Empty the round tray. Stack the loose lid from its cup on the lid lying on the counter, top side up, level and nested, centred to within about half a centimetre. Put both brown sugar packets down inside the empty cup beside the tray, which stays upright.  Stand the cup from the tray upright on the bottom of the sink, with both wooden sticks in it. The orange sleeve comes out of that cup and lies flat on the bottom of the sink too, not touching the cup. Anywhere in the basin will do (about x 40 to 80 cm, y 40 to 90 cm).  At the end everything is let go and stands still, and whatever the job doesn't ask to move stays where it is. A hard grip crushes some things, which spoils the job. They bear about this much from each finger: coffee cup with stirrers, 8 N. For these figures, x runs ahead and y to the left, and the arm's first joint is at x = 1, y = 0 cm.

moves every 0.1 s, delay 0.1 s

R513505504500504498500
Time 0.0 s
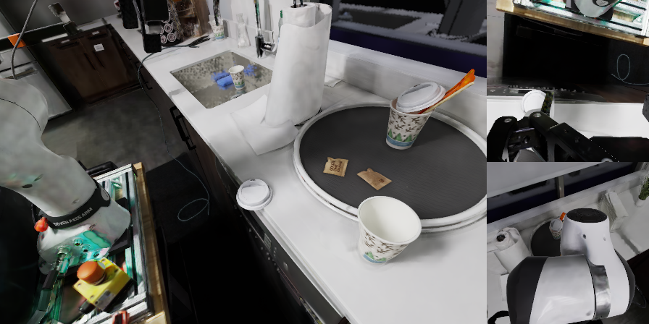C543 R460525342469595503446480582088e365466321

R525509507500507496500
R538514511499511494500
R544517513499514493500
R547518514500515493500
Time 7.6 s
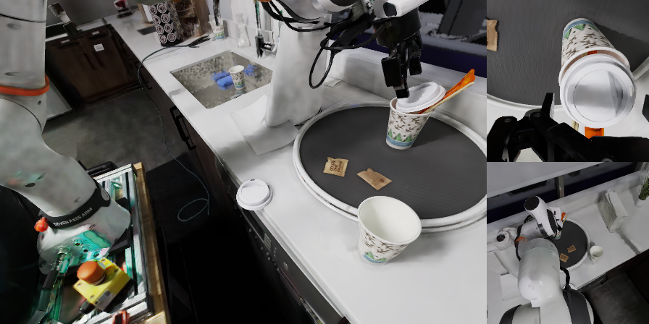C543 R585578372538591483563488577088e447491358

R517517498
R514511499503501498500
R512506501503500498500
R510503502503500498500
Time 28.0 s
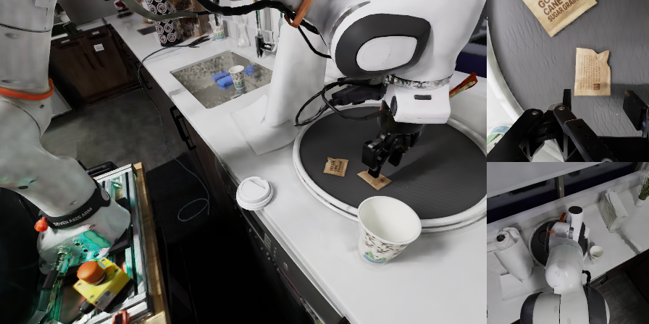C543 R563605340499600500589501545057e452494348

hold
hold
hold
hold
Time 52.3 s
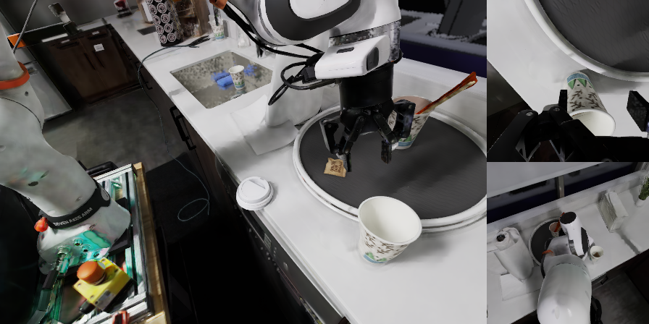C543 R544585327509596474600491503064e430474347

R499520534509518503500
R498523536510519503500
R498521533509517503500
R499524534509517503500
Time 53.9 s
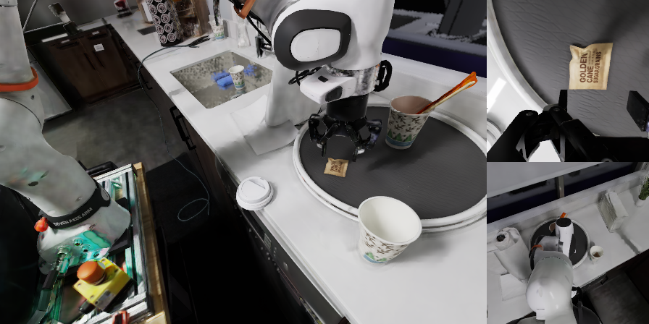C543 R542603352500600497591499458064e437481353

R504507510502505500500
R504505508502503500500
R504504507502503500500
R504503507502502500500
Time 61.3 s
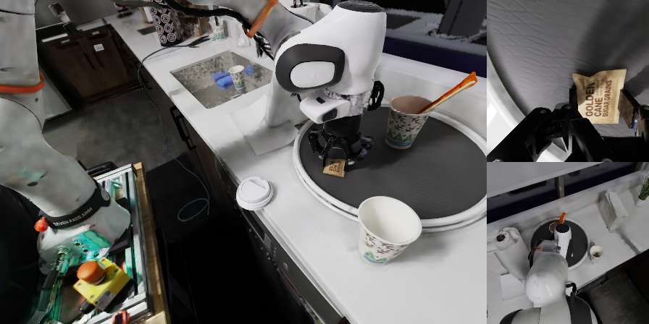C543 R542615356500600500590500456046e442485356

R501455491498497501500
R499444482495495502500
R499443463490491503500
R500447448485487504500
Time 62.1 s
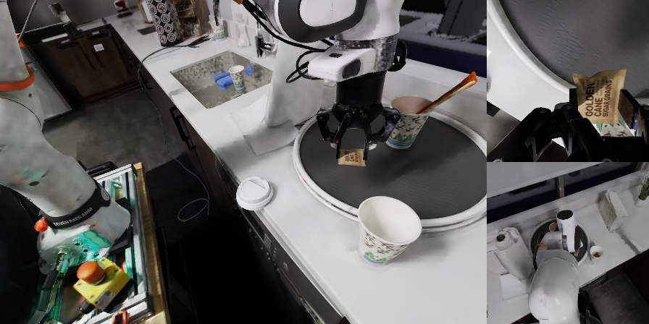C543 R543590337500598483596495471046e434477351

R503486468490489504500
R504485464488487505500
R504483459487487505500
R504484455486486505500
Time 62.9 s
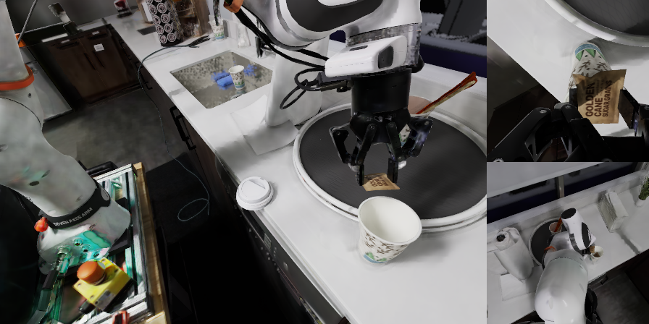C543 R544583314501592460600496494046e434477349

R504496478493491503500
R504497479493492503500
R504498481494492502500
R505499484494493502500
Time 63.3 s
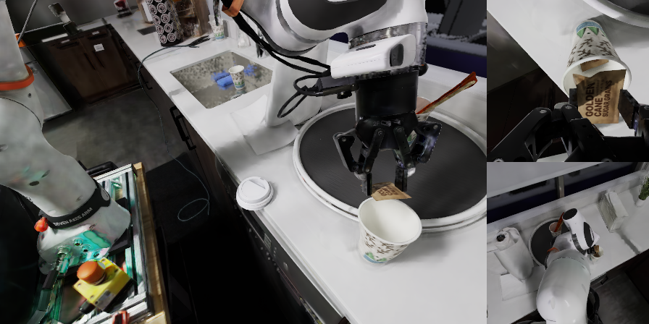C543 R544581308502589455600498499046e433477349

R505500486495494502500
R505500487495494502500
R506500487495494501500
R506500486495494501500
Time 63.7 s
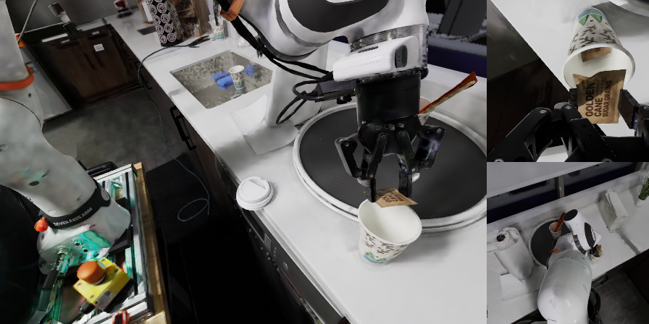C543 R544581304502588452600499503046e433477348

R505500489496495501500
R505500492497495501500
R505500495498496501500
R505500496498496501500
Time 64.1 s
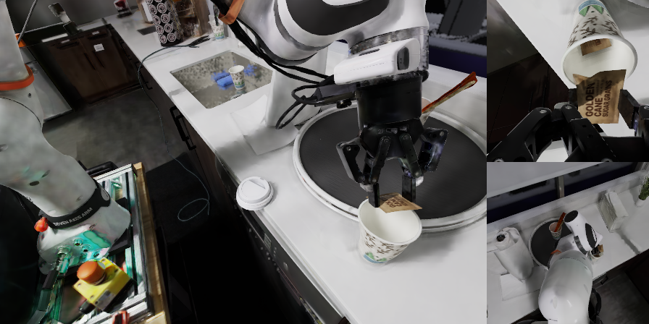C543 R544581302503587450600499505046e433476348

R505500496498496501500
R505500496498497501500
R504501496498497501500
R503501497
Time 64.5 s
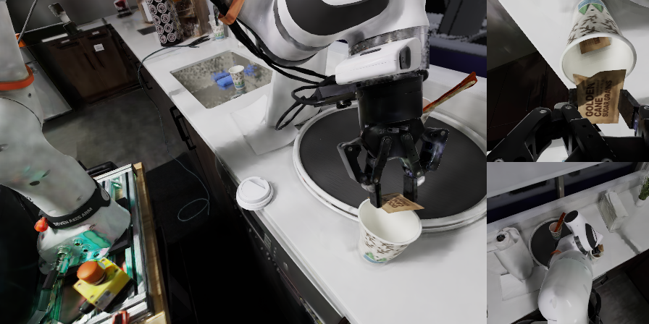C543 R545580302504586449600499507046e433477348

R503501498
R502500499
hold
R502499500
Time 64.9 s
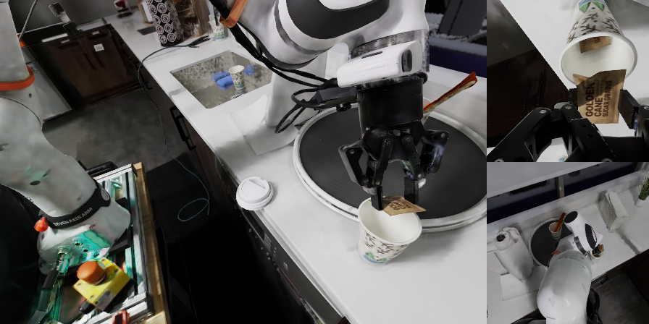C543 R545581301504586449600500508046e434477349

R502498500
R502499500
hold
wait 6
R500508498
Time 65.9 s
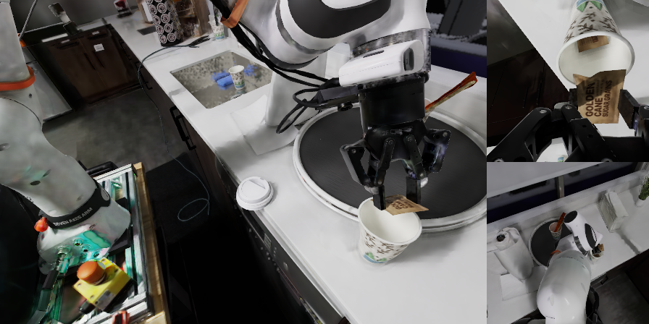C543 R546581301505585448600500509046e435477349

R500517497
R500516497
R501519498
R501519499
R501515500
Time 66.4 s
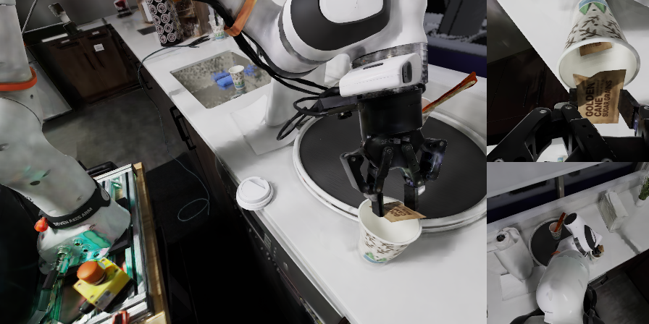C543 R546585300504585447600501509046e436479350

R500515501503502499500
R500515502503502499500
R500515502503502498500
R500512503503502498500
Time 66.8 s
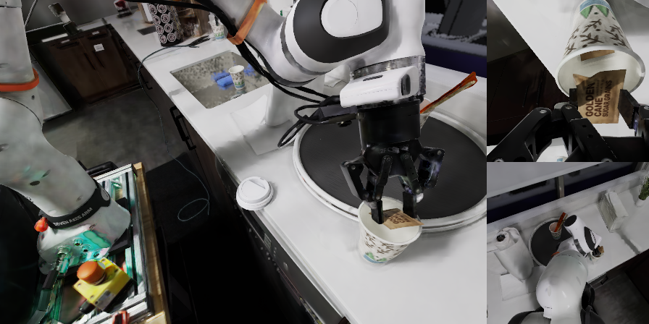C543 R546588299504584446600502510046e438481351

R499513504503502498500
R499513504504502498500
R499514504504502498500
R498514504504502498500
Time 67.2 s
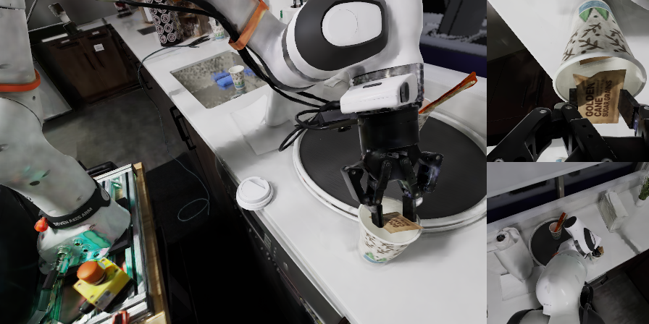C543 R546590299504584446599502510046e439482352

R498512505504502498500
R497510505504503498500
R497508505504503498506
R497506505504502498506
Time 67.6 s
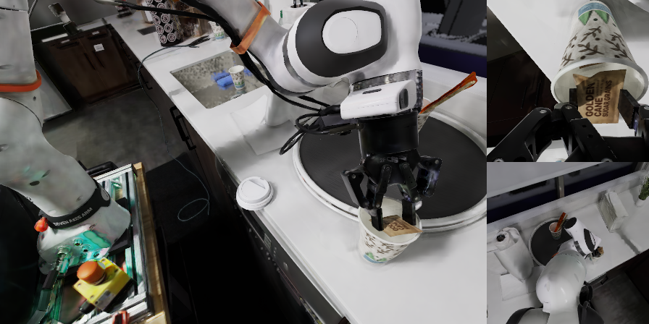C543 R547592299504584446599502510047e440482352

R497506505504502498500
R497506505504502498500
R497505505503502499500
R497503504
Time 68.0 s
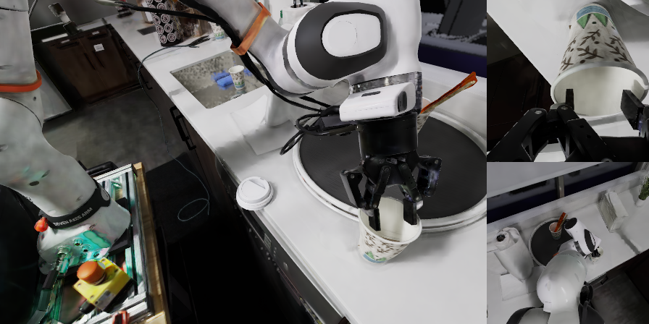C543 R547593299504585447600501509052e440482352

R498501503
R498499502
R498498501
R498498501
R498498501
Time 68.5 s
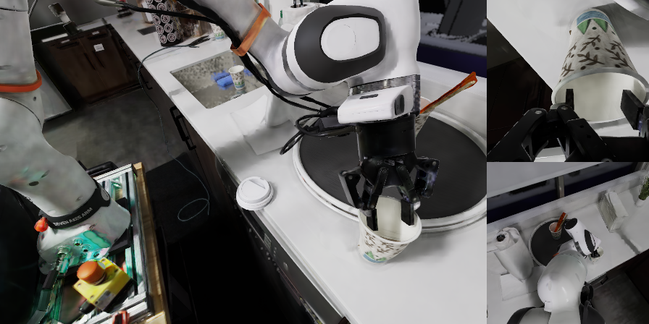C543 R546594300504585448600500508052e440482351

hold
hold
hold
hold
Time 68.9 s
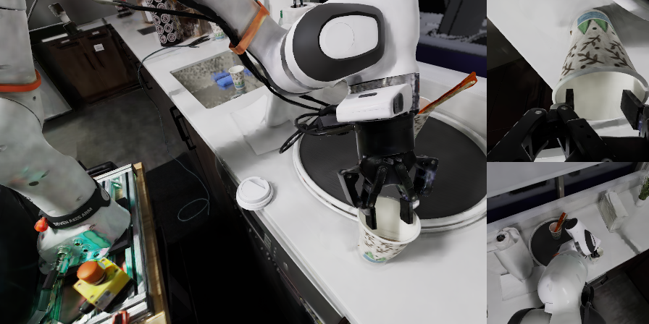C543 R546593300504586449600500508052e440482351

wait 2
R500487499
R501475499
R506463509501498500500
R510455518502495501500
R516463530504493503500
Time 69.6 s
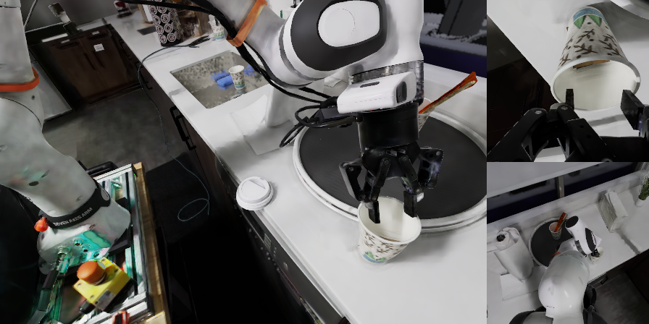C543 R547588302506587450600498508052e438480350

R520475538505491503500
R522488541505491504500
R524496541505491504500
R526499540505491504500
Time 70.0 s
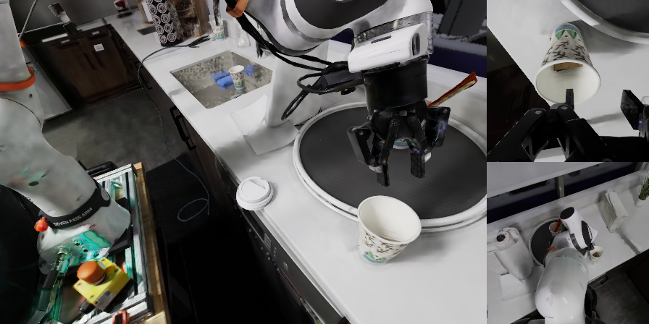C543 R552580313511590457599496517052e435478349

R528500537505491504500
R530501536505491504483
R531502536505491504483
R531503536504491504486
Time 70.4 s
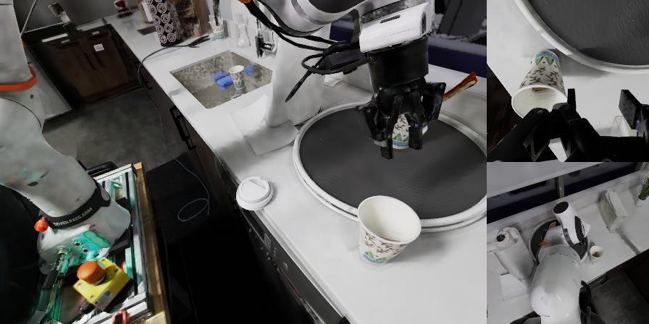C543 R559578327514593465597495526044e437479351

R531504537504490504500
R532505539505490504500
R532505539505490504500
R532505539505490504500
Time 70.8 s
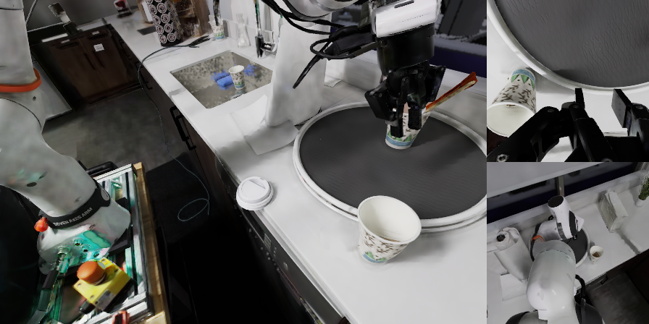C543 R566577339516595473594494534035e440483352

R532505539505490504500
R532506539505490504500
R532507540505490504500
R532508539505490504500
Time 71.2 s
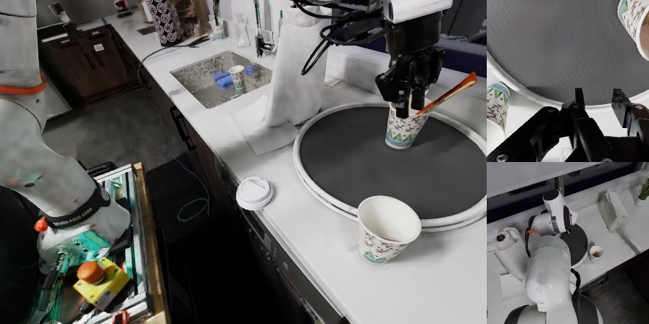C543 R573576351518597481590492543035e445488354

R530508537504491503500
R525509529503492503500
R522510525503493503500
R519510521502494503500
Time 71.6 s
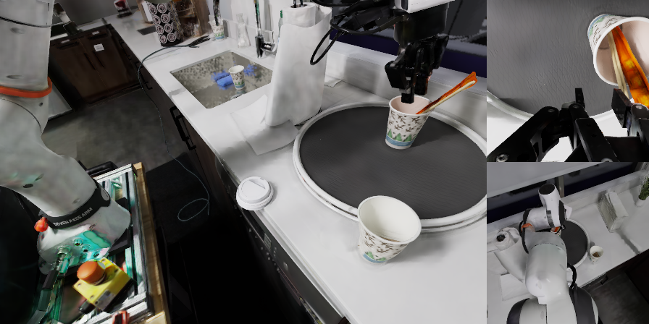C543 R580575362518598488587490549035e450494355

R517510519502495503500
R514510517502495503500
R512510515501495503500
R510511513501496503500
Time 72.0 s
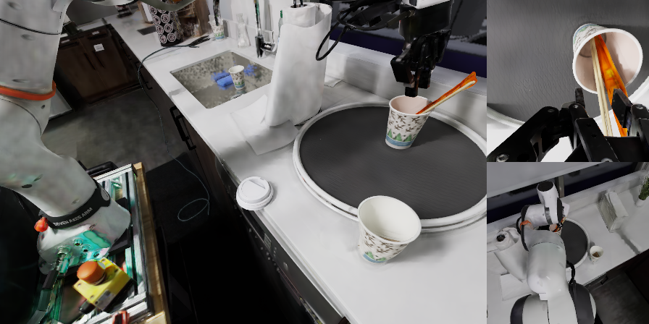C543 R584575366519598492585488552035e453498355

R509511513501496503500
R508511513501496503500
R508511513501496503500
R507511510500497503500
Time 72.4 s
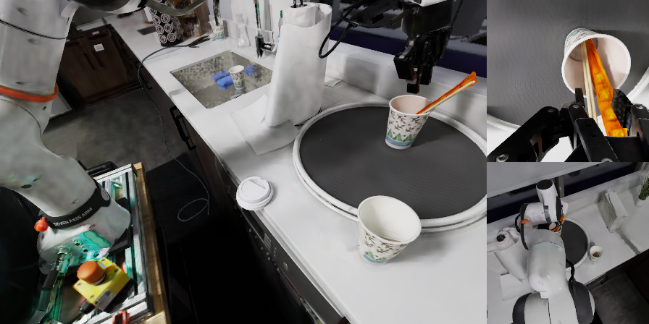C543 R586574369519598494583487554035e455501355

R505512508500497503500
R503512506500498503500
R502512505500498503500
R501512504499498503500
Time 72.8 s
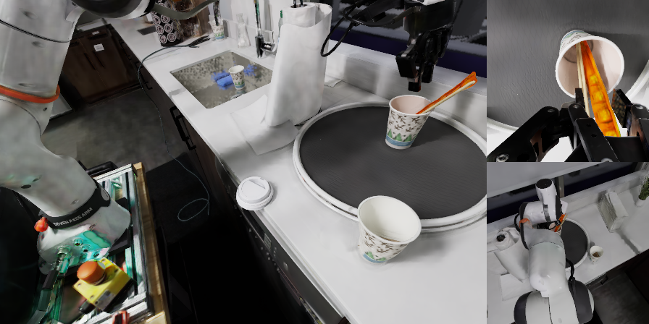C543 R587574370519598494583487554035e456503355

R501512504499498503500
R502510504
R504505503
R503500502
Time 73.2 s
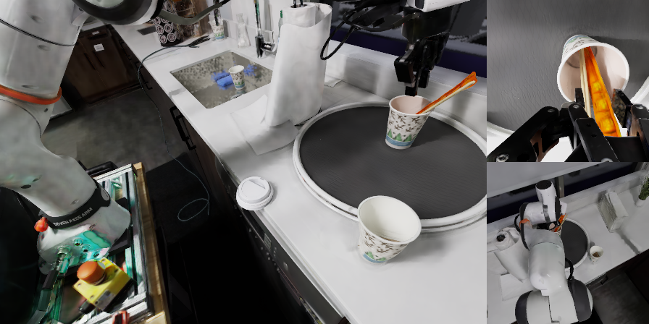C543 R587578371516599494583490555035e458505355

R502496500
R501495499
R500497498
R499499498
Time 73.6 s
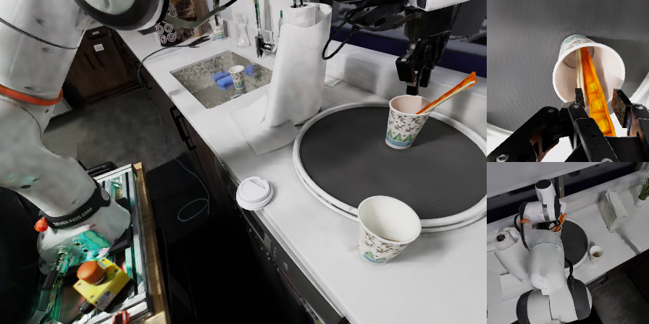C543 R588577372516598494582490556035e458507355

R498501499
R498501500
R498501500
R498501500
R498501500
R498501500
R498501500
hold
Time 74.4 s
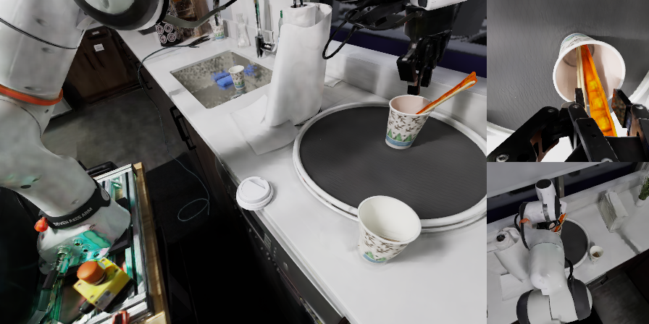C543 R588577371516598494582490556035e458507355

hold
hold
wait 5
R500508501
R500517502
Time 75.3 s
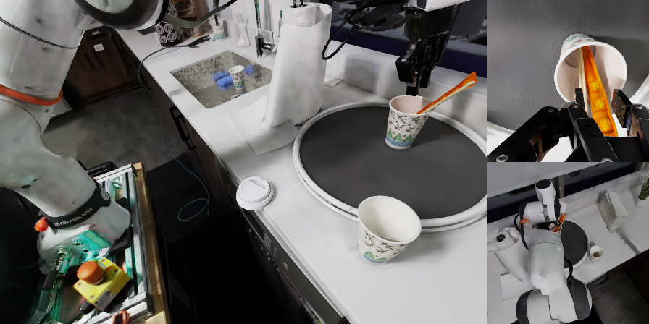C543 R587578371516599494582490556035e458507356

R501516502
R502518502
R503518502
R504515502
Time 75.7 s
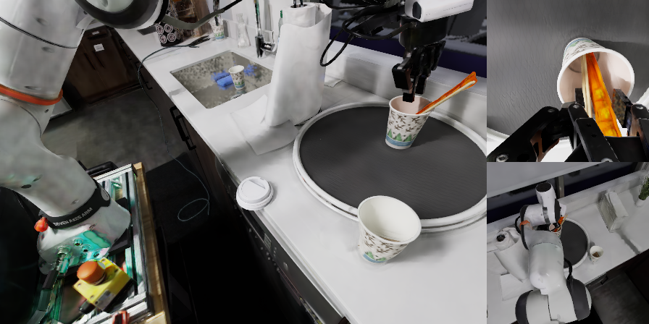C543 R586582371515599494582491556035e458507356

R504515502
R505515502
R506515502
R506512502
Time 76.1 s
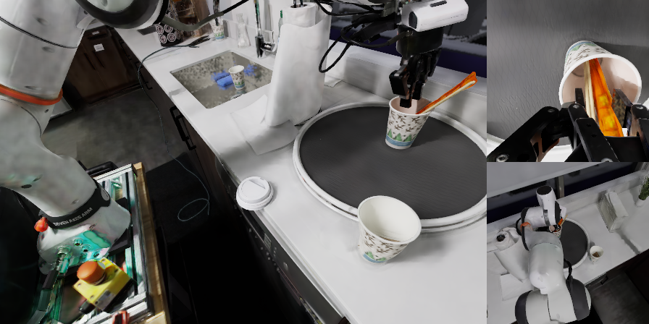C543 R586585371515599494582491556035e458507356

R506512502
R506512502
R506513502
R507513503
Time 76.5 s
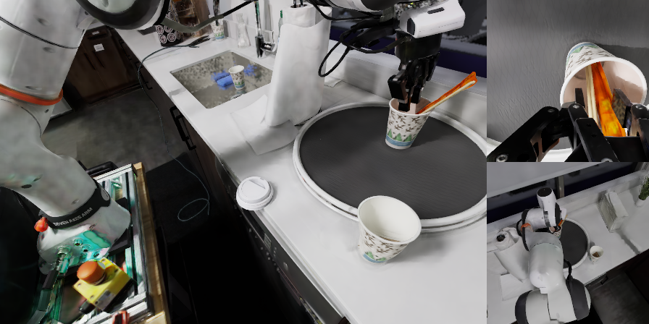C543 R586588371515599494582491556035e458507356

R507511503
R507508503
R507506503
R507505502
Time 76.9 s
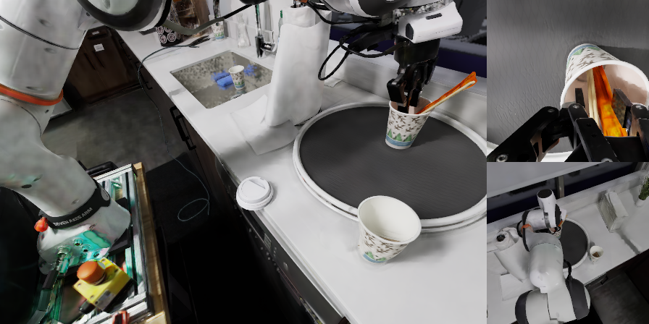C543 R586589371515599494582491556035e459508357

R507505502
R506505502
R505503502
R504501502
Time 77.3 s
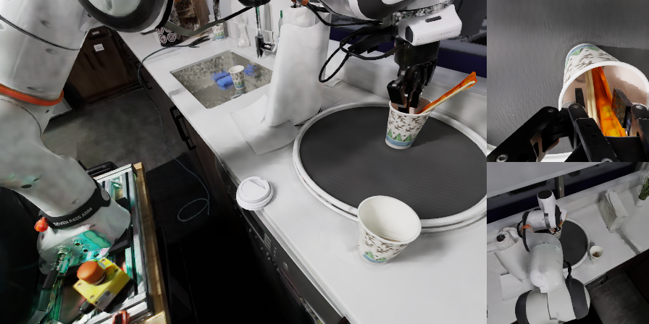C543 R586591371516599494582490556035e459508357

R503499502
R503498501
R502499501
hold
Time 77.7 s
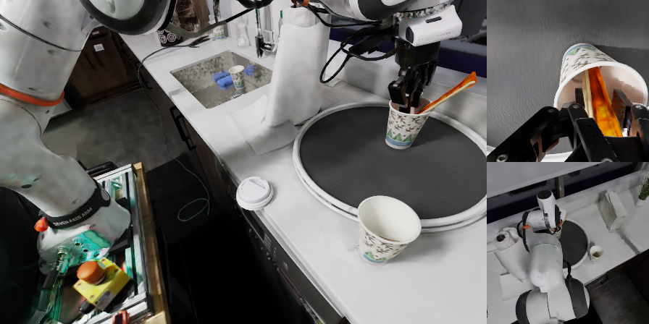C543 R587591372517598494582490556035e459509357

hold
R498501499
R498500499
R498500498
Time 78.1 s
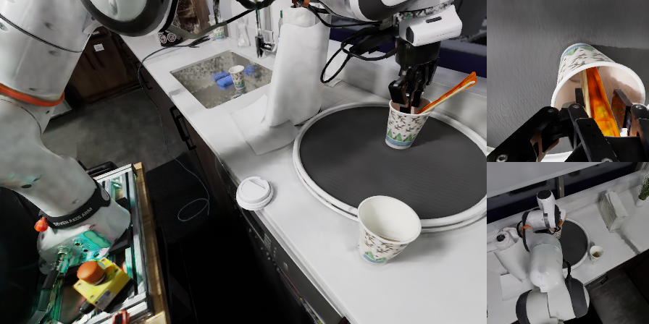C543 R588591372517598494582489556035e459510357

R498499499
R498499499
R498499500
R498499500
R498499500
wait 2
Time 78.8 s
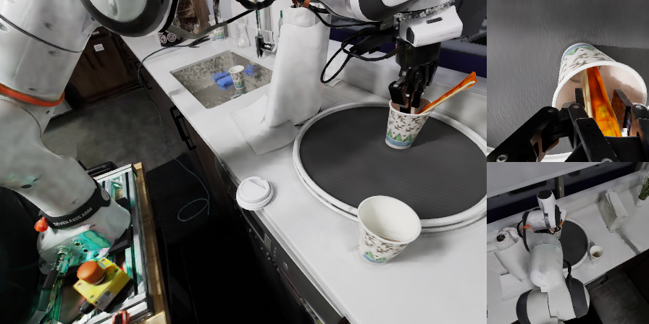C543 R588591372517598494582490556035e459510357

R499499500500500500514
R499499500500500500514
R499500500500500500512
hold
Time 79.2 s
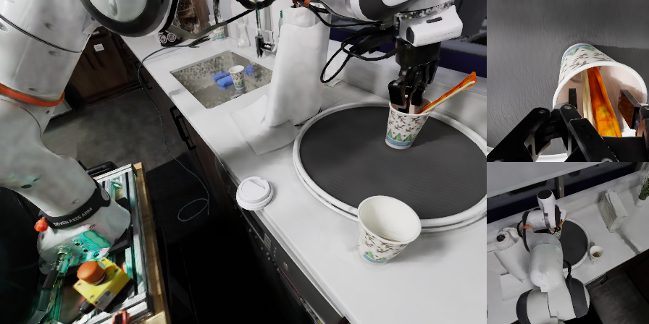C543 R588591372516598494582490556048e459510357

hold
R499501499
R499502499
R499503499
R499503500
R499504500
R499505500
R499506499
R499506499
R499507499
R500507499
R500507499
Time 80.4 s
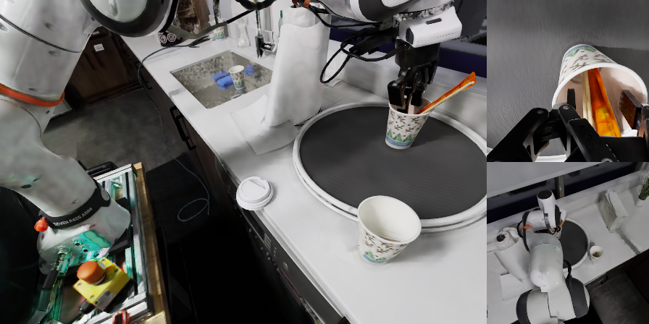C543 R587591372516599494582490556050e459510357

R501508499
R501508499
R501508500
R501509500
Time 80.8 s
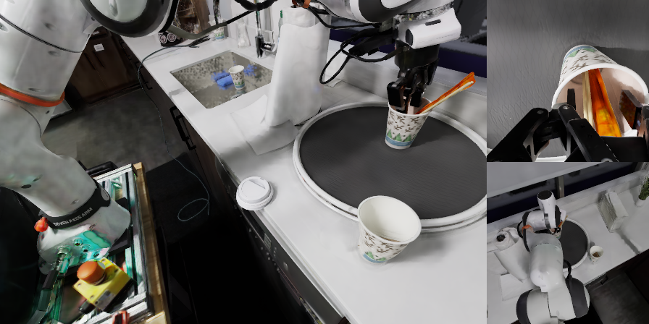C543 R587592372516599494583490556050e459510357

R502509500
R502510499
R502510499
R502511499
R502511499
R502512500
R502512500
R502513500
R502513499
R502514499
R500500500500500500500
hold
hold
hold
R500501500
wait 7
R500491500
R500481500
R500466500
R500454499
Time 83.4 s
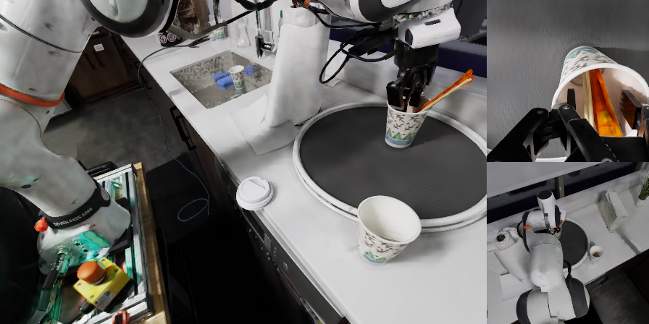C543 R587591372515599494583491556050e459509357

R500463498
R500476497
R501491497
R501499497
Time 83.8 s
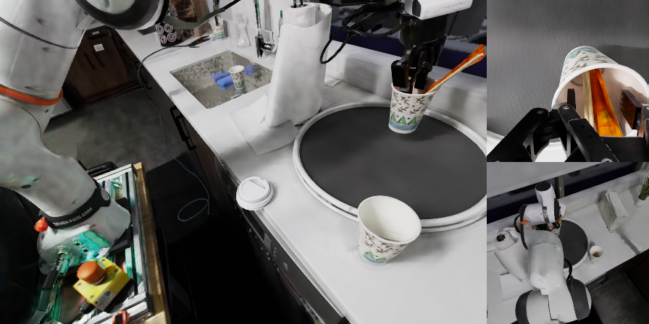C543 R586580373515599495583490555050e458507356

R501501497
R502500497
R502500497
R502500498
R502501499
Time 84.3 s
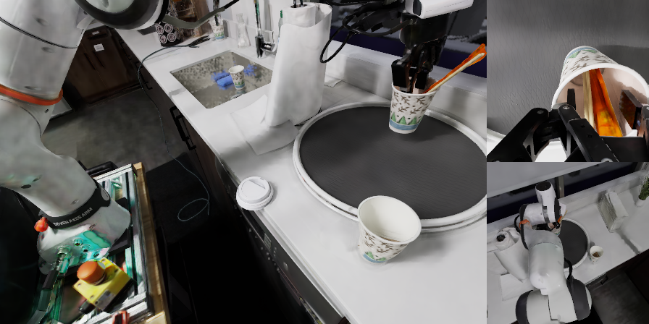C543 R586580372515599495583490555050e458507356

hold
hold
hold
hold
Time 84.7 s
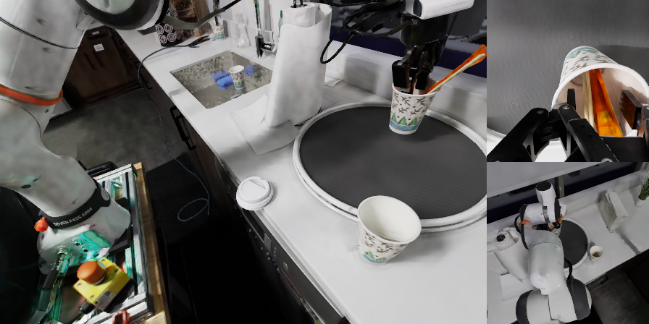C543 R587580372515599494583490555050e458507356

hold
hold
hold
hold
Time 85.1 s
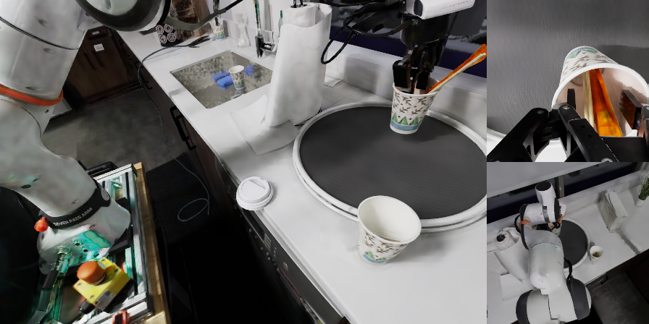C543 R587580372515599494583490556050e458507356

R484499498500498500500
R470500497500496500500
R455499495500495500500
R444497494500495500500
R435495493500494500500
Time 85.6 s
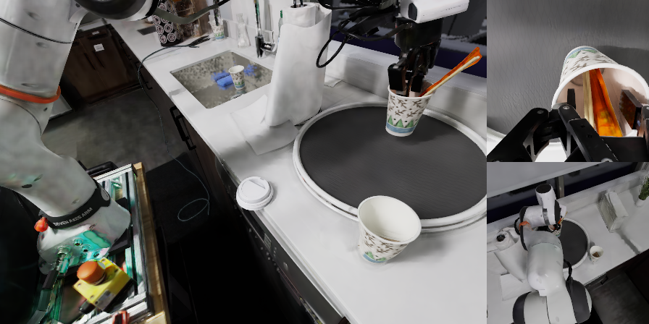C543 R583581371515599494581491558050e455502356

R442496493500495500500
R439497493501495500500
R438498493501494499500
R435499493501493499500
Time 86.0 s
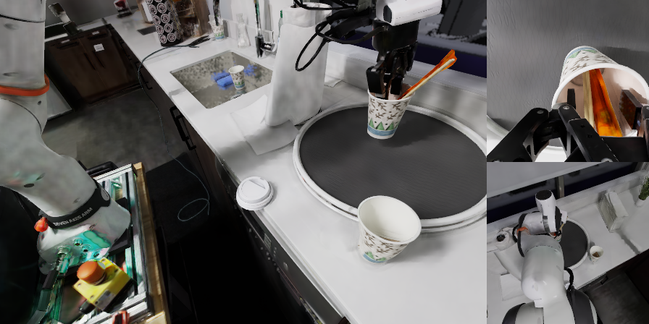C543 R571580370515599495578492562050e446489355

R443499494501494499500
R441499495501494498500
R440498495500494498500
R436499494500493498500
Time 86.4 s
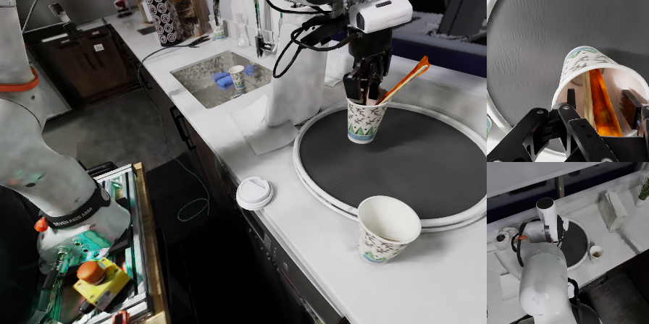C543 R559581368514599496575492566050e437480353

R444498496501494498500
R443498496501494498500
R442498495501493498500
R438498495501493497500
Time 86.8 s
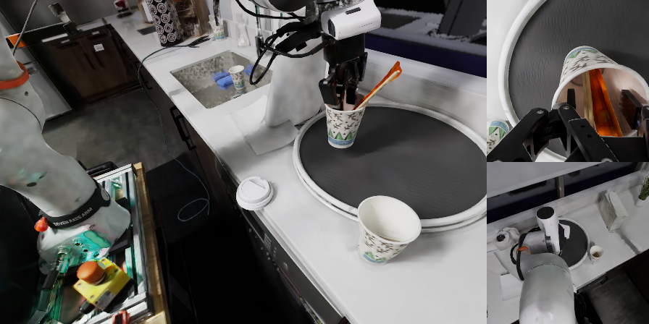C543 R546581366514599496572493569050e427473349

R446498497501494497500
R444498497501494497500
R443498497501493497500
R439498497502492497500
